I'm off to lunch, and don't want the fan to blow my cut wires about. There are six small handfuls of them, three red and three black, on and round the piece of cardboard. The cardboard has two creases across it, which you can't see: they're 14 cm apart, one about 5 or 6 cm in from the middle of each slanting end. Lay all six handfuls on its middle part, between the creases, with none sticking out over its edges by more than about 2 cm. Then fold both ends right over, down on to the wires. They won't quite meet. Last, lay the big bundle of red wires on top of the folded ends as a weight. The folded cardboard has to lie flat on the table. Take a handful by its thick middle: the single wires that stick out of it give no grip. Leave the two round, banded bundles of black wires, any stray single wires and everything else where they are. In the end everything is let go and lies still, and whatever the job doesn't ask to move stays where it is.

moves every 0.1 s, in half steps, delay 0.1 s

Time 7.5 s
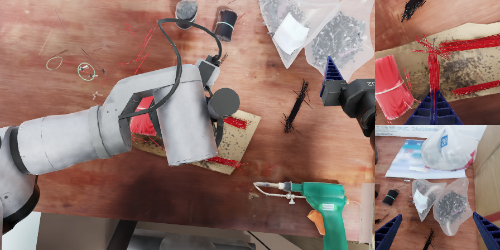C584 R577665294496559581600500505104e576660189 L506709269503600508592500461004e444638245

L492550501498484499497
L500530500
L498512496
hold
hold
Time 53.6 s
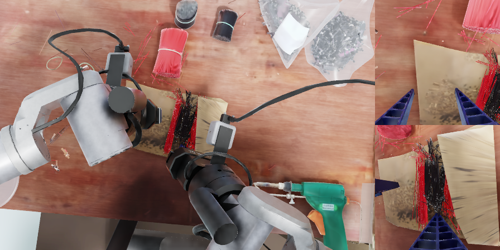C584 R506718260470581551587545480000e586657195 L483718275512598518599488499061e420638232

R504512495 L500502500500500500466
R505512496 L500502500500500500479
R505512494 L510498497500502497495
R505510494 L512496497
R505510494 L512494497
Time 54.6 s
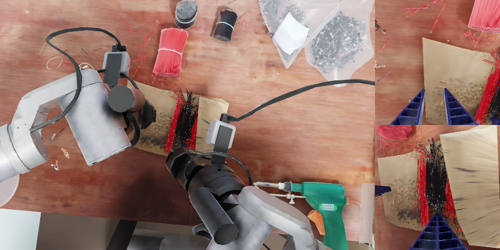C584 R506719260470580552587545480000e586657195 L481717275510598518600490499029e420637232

R505512494 L517476500
R505510494 L516484502
R505510494 L515490503
R505510494 L515492503
R505510494 L508492506
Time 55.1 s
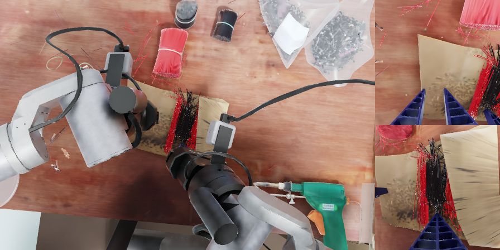C584 R506719260470580552587545480000e586657195 L483715274511598517599489499028e420637233

R505510494 L503494507
R505510494 L503494507
R505512494 L501496506
R505512494 L500496503
R505510494
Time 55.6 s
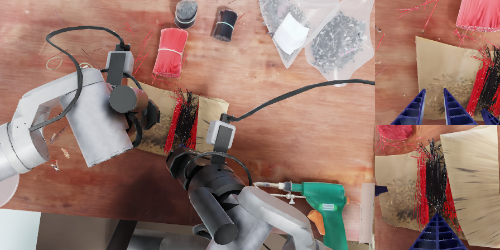C584 R506719260470580552587545480000e586657195 L484714274512598518599488499028e420637233

R505510494
R505510494
R505510494
R505510494 L489500502500500497512
R505512494 L478500504499500492512
R505512494 L482514502498500489507
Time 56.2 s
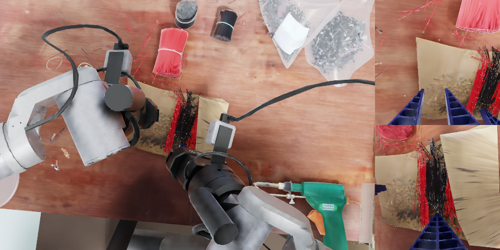C584 R506719260470580552587545480000e586657195 L483714275514597517599486499035e419636232

R505510494 L493526500497500488500
R505510494 L501522496495500489500
R505510494 L501512498497498490500
R505510494 L511504498499500492500
R505512494 L512502497
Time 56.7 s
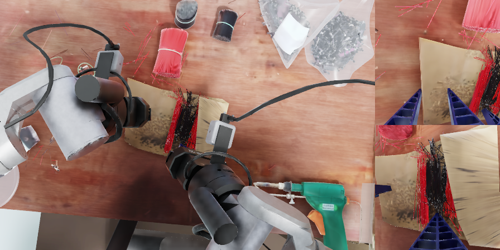C584 R506719260470580552587545480000e585657195 L482717275524596515597476499039e415636229

R505512494 L512492497500500497500
R505510494 L511484495
R505510494 L514474495498500496500
R505510494 L518468496
R506512492 L532464493500504493500
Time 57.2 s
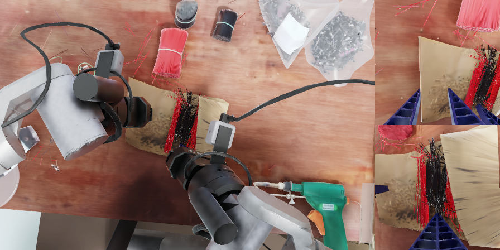C584 R506719260470580552587545480000e585657195 L483715274525596515597475500040e414636229

R506512492 L544462490501508488500
R505510494 L563468484500510483500
R506512492 L574476480500512480500
R506512492 L557492482499514477500e509520484
R506512492 L542502486502516474500e499518474
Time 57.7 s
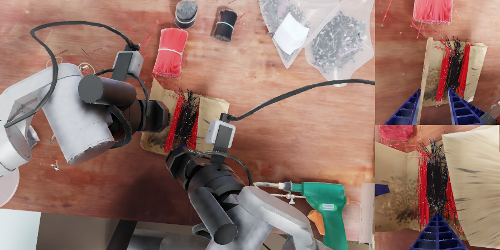C584 R506718260470580552587545480000e585657196 L496707271537592512593463493041e416636230

R506512492 L533518489500512476500
R506512492 L529528487501512478500
R506512492 L521532491501510481500
R504512491 L514532491499508484500
R509494491 L506526492497504493500
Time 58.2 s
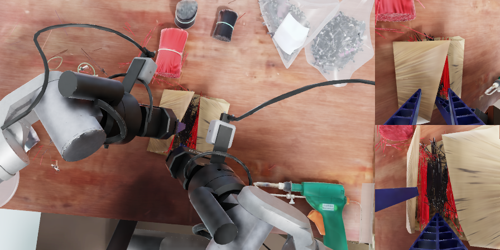C584 R506718260470580552587545480000e586657196 L504711269557582508582446481040e416640225

R514474491e513494507 L499520494
R518460496 L499512494
R516454502 L499508492
R510474503 L500506490
R502490504 L500506490
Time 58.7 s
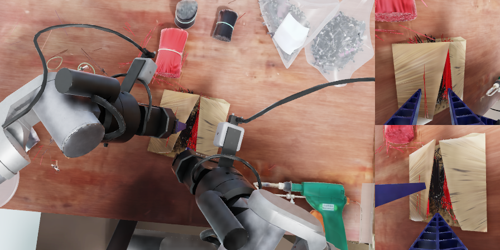C584 R509713258471582550587544479000e588656196 L504713270558581508580444481040e417641224

L500508490
L500508490
L499506492
L500504493
L501502496
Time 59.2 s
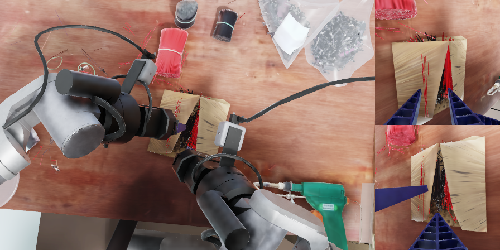C584 R509711258471581550587544479000e589656196 L504713269558581508581444481040e416641224

hold
hold
hold
R520498507501508496500 L497476500500500500540
R539496514503512490500 L493452503502500501540
R575492522505522479500 L491440533509500531530
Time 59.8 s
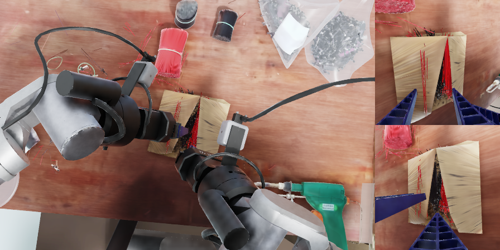C584 R511711259473582551588542478000e589656197 L504713268558581506581444481053e416641224

R604490526508530471500 L494436563517502562511
R624486523510536465500 L507436589520506568500
R634486516510538463500e489508477 L501448604516502571500
R636482502510538463500e485510469 L492468627512492545500
R636478492508540461500 L493484636507488517500
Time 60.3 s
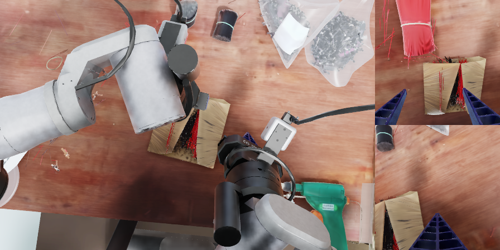C584 R542707266516578561587518453000e588657194 L501700286509598515597495477083e437631248

R617470486507536466500 L484508604501486506500
R596464483508530471500e483508473 L497516569500490500500
R566470484504520481500e477510464 L500510534
R543484482501516488500 L501496516
R521490491502508494500 L505492506
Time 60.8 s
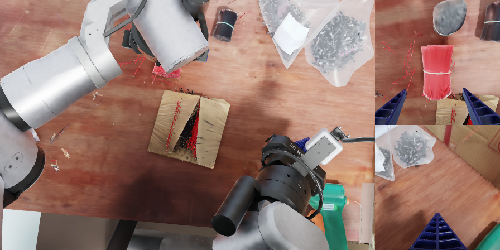C584 R568699263551565556574501433000e584658188 L498703303501599516599501484083e448626254

R505500496e494502488 L505492506
Re494502488 L505492506
L505492506
L505494506
L504496505
